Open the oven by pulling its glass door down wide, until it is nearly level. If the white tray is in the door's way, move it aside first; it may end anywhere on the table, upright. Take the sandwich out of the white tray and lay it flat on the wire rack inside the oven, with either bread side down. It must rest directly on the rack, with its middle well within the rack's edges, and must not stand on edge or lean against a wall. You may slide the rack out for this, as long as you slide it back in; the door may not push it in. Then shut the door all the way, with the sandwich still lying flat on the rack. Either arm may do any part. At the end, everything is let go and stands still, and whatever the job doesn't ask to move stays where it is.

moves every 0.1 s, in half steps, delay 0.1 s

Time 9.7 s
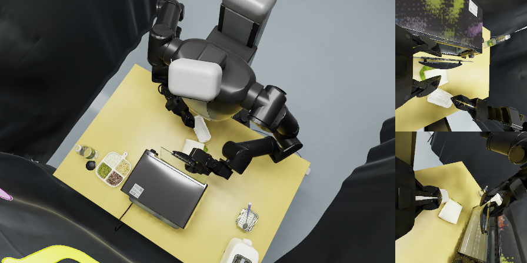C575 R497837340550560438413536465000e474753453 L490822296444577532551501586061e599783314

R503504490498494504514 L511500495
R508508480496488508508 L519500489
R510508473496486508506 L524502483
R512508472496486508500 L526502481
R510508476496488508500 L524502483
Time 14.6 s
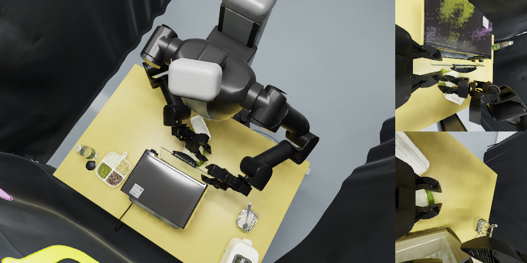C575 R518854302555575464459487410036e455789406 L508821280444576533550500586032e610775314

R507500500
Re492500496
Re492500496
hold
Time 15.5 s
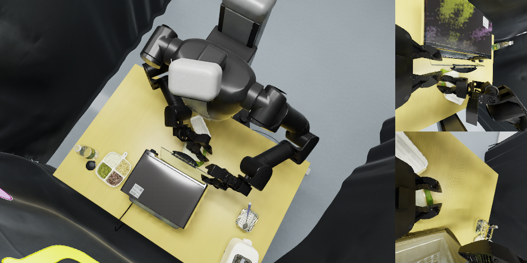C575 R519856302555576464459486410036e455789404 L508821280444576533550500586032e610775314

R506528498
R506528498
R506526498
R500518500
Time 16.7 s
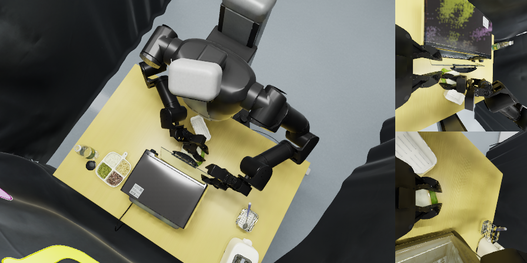C575 R514862304555575464459486410036e451788406 L508821280444576533550500586032e610775314

R470502496500516500500
R466504500501518502500
R464504501501518502500
R468504500501516502500
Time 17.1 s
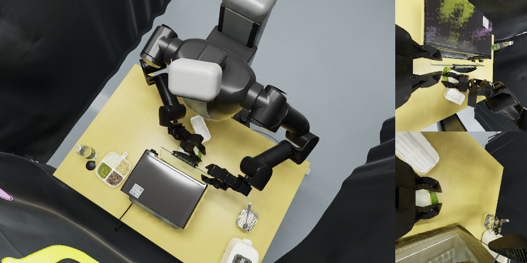C575 R508862303550575457449486415036e452787409 L508821280444576533550500586032e610775314

R467506502503516500500
R464506501503518500500
R462506502501520502500
R462506502501522502500
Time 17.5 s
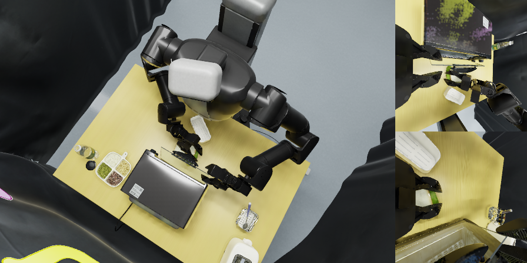C575 R503862302545575451439486422036e453786413 L508821280444576533550500586032e610775314

R475506503502514499500
R475506506502514499500
R467506506501518502500
R464506508503520500500
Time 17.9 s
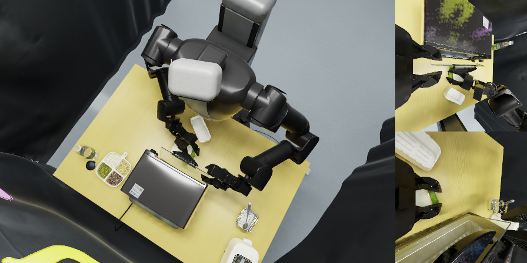C575 R498862302539575446431486429036e456785417 L508821280444576533550500586032e610775314

R464506508503520500500
R473506507501514502500
R475506510503514500500
R471506511504518499500
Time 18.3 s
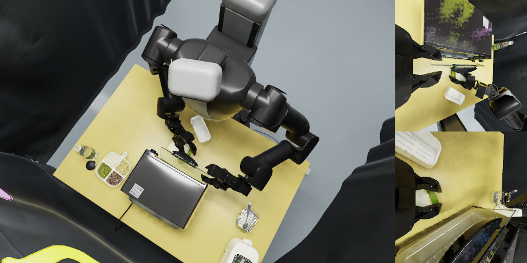C575 R493862303533575442424486437036e458784420 L508821280444576533550500586032e610775314

R466506512504520499500
R465506513503520498500
R471506511503516498500
R470508514504514499500
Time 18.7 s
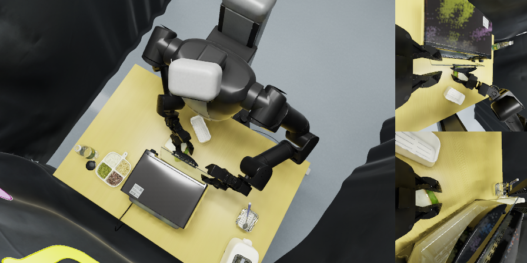C575 R488862304528575440416488447036e462782423 L508821280444576533550500586032e610775314

R467508516504516499500
R465508520503518498500
R465508520505518497500
R469508519506516498500
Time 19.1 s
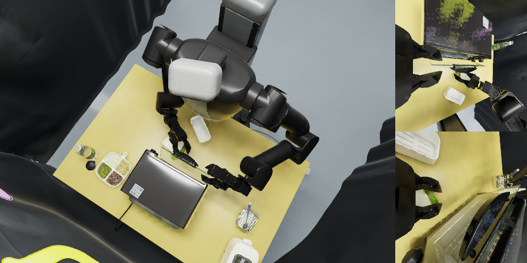C575 R482861306523575438411491456036e464781426 L508821280444576533550500586032e610775314

R469510519504516499500
R470510524503518498500
R468510528505518497500
R468510528506518498500
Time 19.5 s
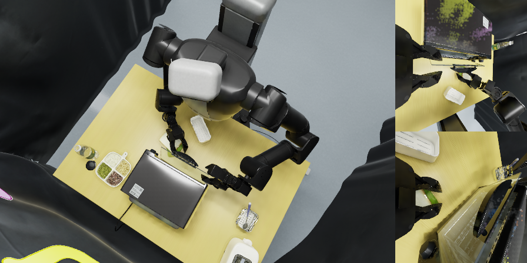C575 R478861309518575436406493466036e468779429 L508821280444576533550500586032e610775314

R471510525506516498500
R472510527505516497500
R472512530505518497500e503486518
R472512532506520498500e501486519
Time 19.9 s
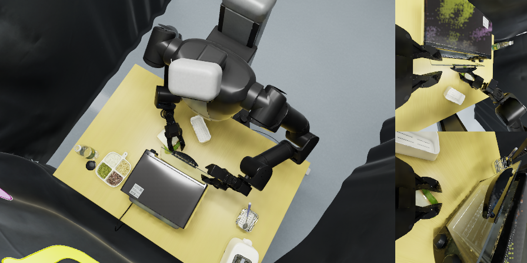C575 R473861312512575435403496477036e471777432 L508821280444576533550500586032e610775314

R471512535506518498500
R476512532504514499500
R477514533504516499500
R478512535505518497500
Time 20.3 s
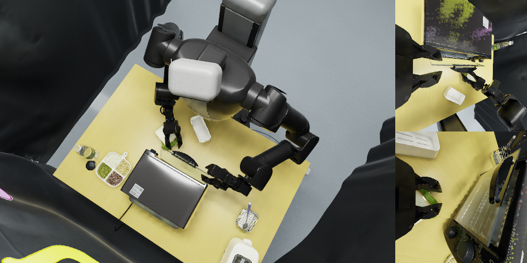C575 R469861316506575434401497488036e473774435 L508821280444576533550500586032e610775314

R478512538505518497500e506482518
R476514539505518497500e499482520
R479514537506514498500
R481514538506516498500
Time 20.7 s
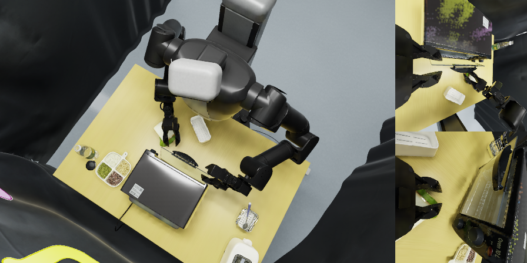C575 R465861320501575434400500499036e475771438 L508821280444576533550500586032e610775314

R482514540504520499500
R484514543504520499500e509478520
R487516544506520498500e501480519
R491516536507512500500
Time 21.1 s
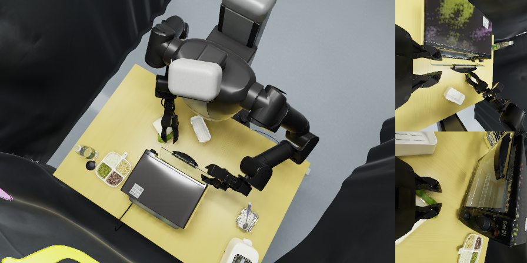C575 R462861325492575434401501513036e479768441 L508821280444576533550500586032e610775314

R494514536504512499500
R491512539504518499500
R490514544506520498500e506480515
R492514545506520498500e497482517
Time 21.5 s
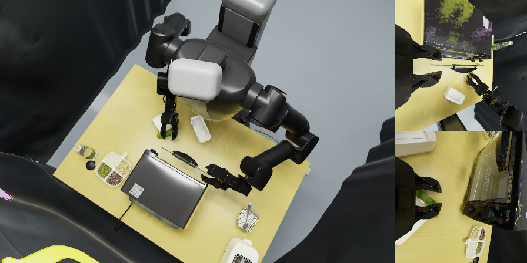C575 R459861329484575436403501525036e481765443 L508821280444576533550500586032e610775314

R497516534504510499500
R503516532504510499500
R501514536504514499500
R501514536505514497500e494486512
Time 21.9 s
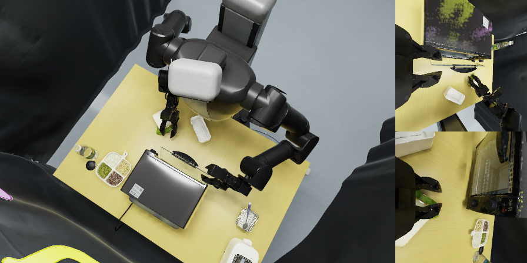C575 R458861334478575437406500533036e481762445 L508821280444576533550500586032e610775314

R503514535505512497500e482490513
R503514532504510499500
R505514531506510498500
R506514525506506498500e487496506
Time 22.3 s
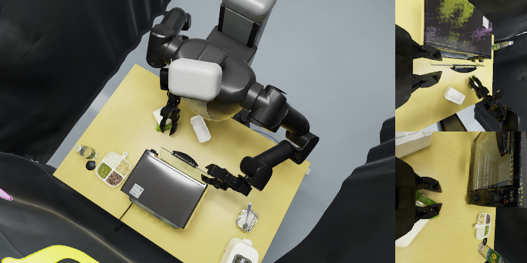C575 R457861337473575440409500541036e481760447 L508821280444576533550500586032e610775314

R506512523503506498500e480496507
R506512523503504498500
R506512523504506499500
R507512524504506499500
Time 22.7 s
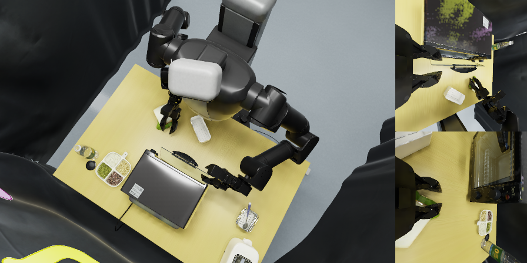C575 R457861340471575441411500545036e480759448 L508821280444576533550500586032e610775314

R507512524503506498500e489496505
R507512524505506497500e485496506
R508514521506504498500
R508512521503504498500
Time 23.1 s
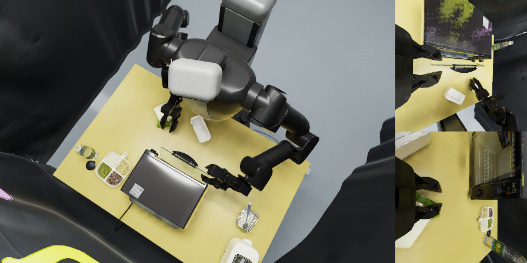C575 R457861342468575442413500549036e479758449 L508821280444576533550500586032e610775314

R508512521503506498500
R508514521506504498500
R508514521506504498500e486498505
R509512523503504498500e485496506
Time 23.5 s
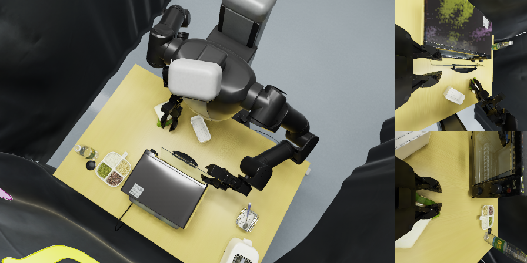C575 R456861343466575444415500552036e480758449 L508821280444576533550500586032e610775314

R511512522503504498500
R509512520
R509512516
R509512513
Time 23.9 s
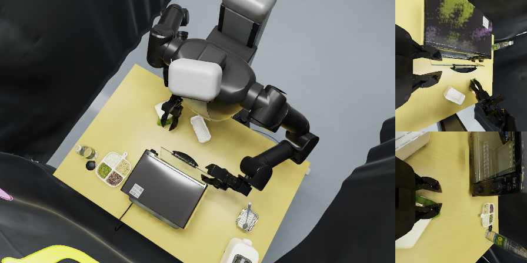C575 R457861345465575444415500553036e479757449 L508821280444576533550500586032e610775314

R509512513
R509512513
R509512513
R508512511
R508510511
R507510510
R507510510
R507510510
R507510510
R507510510
R507510510
R507510510
R507510510
R507510510
R503500505 L503502510500500500530
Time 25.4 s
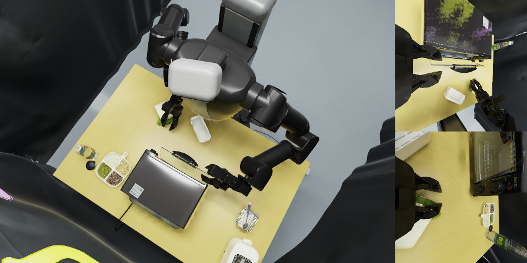C575 R457861345465575444416500554036e479757450 L508821280444576533550500586032e611775314

R500490500 L505506521500500500530
R494480495 L507508524500500500522
R493482493 L503504515500500500508
R488478486498500501507 L501500504
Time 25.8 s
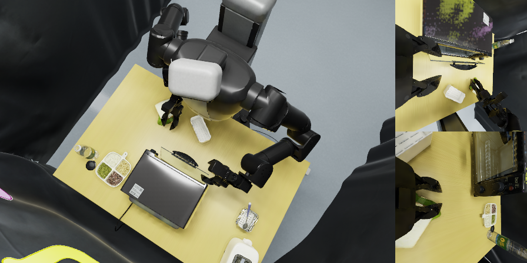C575 R457860345466577446416500553036e478756450 L509822284444576533550500586061e612774316

R485476486500500500507e482502503
R484476484498500501505e481502501
R482480488503502498510
R481484494510502493509
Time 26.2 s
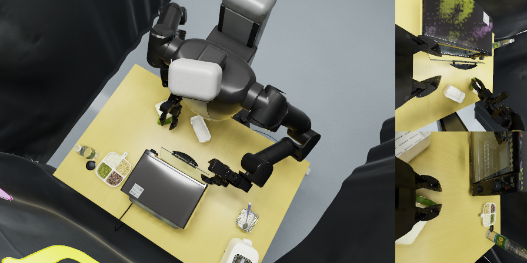C575 R457858346469581450416500554044e477757450 L509822284444576533550500586061e612774317

R474480491510504493522
R474484494510504493518
R477488495510504493513
R475488493508504494505
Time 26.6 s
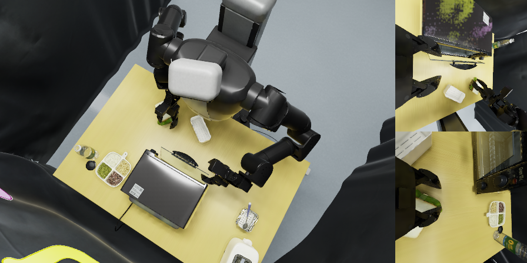C575 R455858348474588460416500555065e476759449 L509822284444576533550500586061e612774317

R479486491503504498500
R479488491503504498516e486516490
R485492496507502495516e484520487
R478490493506502498513
